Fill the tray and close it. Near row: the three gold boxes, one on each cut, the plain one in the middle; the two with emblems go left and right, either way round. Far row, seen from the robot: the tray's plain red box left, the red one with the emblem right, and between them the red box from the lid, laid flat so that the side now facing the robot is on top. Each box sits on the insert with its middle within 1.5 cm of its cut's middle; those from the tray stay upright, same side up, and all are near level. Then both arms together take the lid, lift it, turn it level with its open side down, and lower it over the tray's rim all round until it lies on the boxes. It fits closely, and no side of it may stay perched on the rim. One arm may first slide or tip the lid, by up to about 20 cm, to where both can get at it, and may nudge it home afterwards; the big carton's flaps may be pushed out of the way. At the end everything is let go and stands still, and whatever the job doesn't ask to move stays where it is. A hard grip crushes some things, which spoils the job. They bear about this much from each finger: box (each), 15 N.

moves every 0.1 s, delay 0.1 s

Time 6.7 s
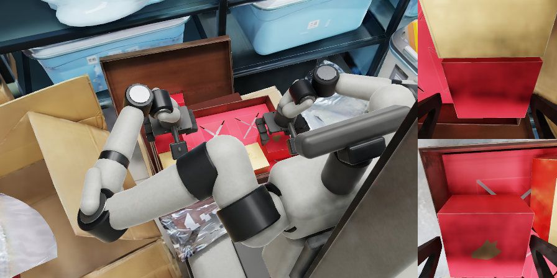C556 R552759422494600496404493474089e638690402 L475752421489598515405494470089e453692336

R499503501 L499507498
R500503500 L499505499
Re499496502 L500503499e499496501
Re499495502 Le499495501
hold
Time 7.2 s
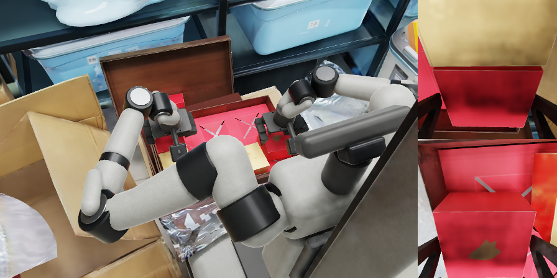C556 R551761422493600496404493474089e638690402 L476755421491599514405495470089e454692336

R501499503501500500495 L496499500500499502495
R501500501500500500495 L496499499500499501495
R500500500500500500495 L498499499500500501495
R500500500500500500495 L498500499499500501495
R501500500500500500495 L500500500500500500495
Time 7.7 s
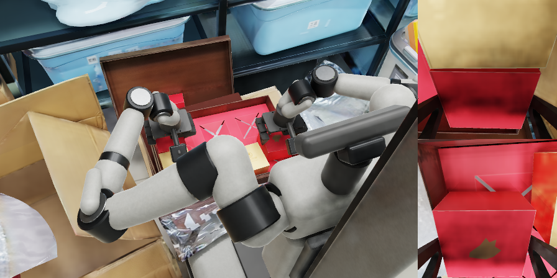C556 R551760423493600497404493474083e638689403 L475755421489598514405494469082e453691336

R500500500500500500495 L501500500500500500495
R500500500500500500495 L501501499500500500495
R500500500500500500495 L501500500500500500495
R500500500500500500495
hold
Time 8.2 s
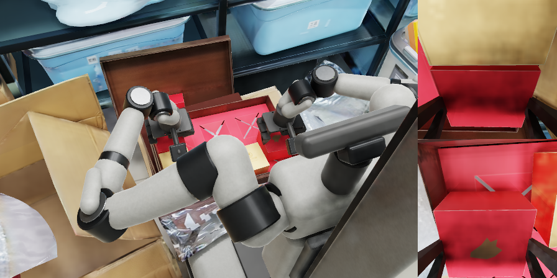C556 R551760423493600497404493474075e638689403 L474754421489598514405494469075e453691336

hold
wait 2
R500494500500500500495 L501498501500500500495
R501488500500500500508 L502495502500500500495
R502484501 L503493502500501500495
R501482502 L504491503500500500508
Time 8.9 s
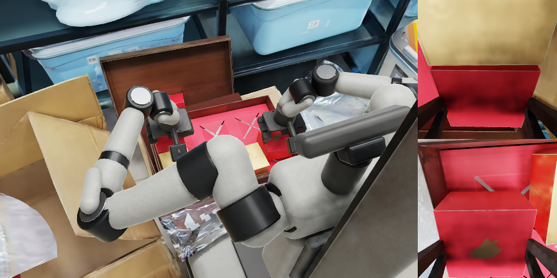C556 R551758423493600496404492474074e638688403 L474754421488598514405493469074e453691337

R502482503 L504492503
R503483503e501479503 L504492504
R503483503e500477503 L507495506e500492507
R501483503 L509498509e501494509
R501484503 L509499511
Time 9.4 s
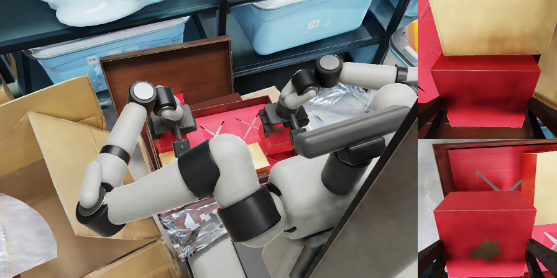C556 R551750423493600497404493474074e639680404 L477751422488598513405492469075e453689338

R501485501 L508498512
R501483502 L510500510
R502485502e499482501 L507500509
R499489507e495486504 L504502506e501494507
R494494510 L501503504e500492504
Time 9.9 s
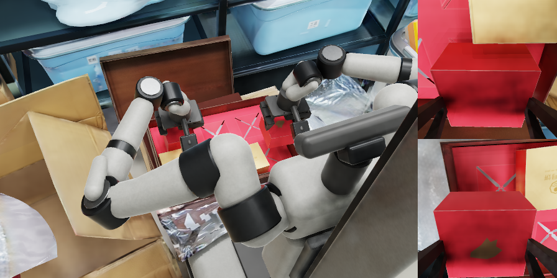C556 R552744424493600497404493474074e639675404 L481752426489598513405493469075e455690342

R491497513500499500500 L500503503
R489496510 L498503504
R490495512 L500504503
R490494512 L502504503
R490495512500498499500e487497508 L502503502
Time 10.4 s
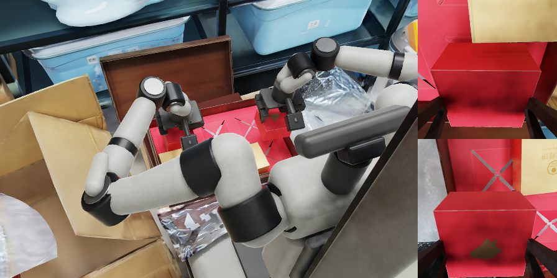C556 R547743430493600496404492474074e634676408 L481753427487598513405492469075e455689344

R491496513e487495509 L501503502
R490497511 L501503501
R489498509500498500500 L501503501e500496501
R489499509 L501503501e500495501
R490498511500498500500
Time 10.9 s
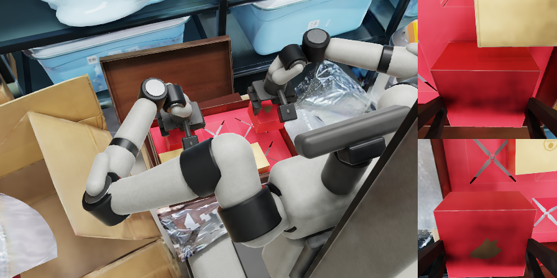C556 R543743436494600496404493472074e629676411 L482755427488598513405493469075e455689344

R489496512e486496507 L499500502
R493496508e490492505
R493500505
R491506504
R491510506500498500500
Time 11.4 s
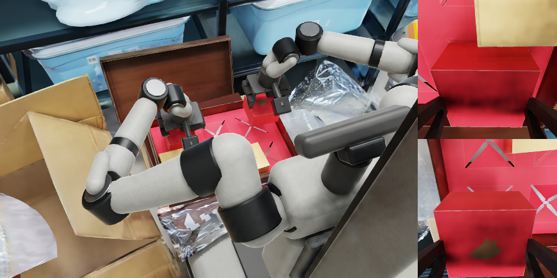C556 R540743442494600497404493471074e623676414 L482755427488598513405493469075e455688344

R491510507
R492509505
R494510503e492501503
R496512500e495502501
R498514499
